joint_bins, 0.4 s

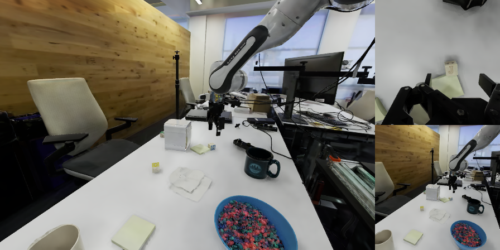R joints -11 34 -13 -107 11 140 -67, 587 -244 93, 0 0 -100, -61 79 0, 85. Camera 466 513 401, 32 -89 -33, -94 -34 1

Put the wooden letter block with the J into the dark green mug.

125 141 134 132 128 138 117 173
